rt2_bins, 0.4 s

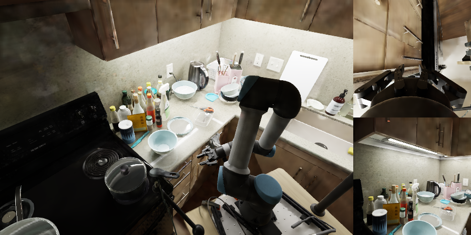R 387 69 -44, 22 92 -33, -97 23 -1, 45. Camera -192 521 920, 69 -33 -65, -43 -90 0

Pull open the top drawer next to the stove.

0 130 129 126 130 126 128 120
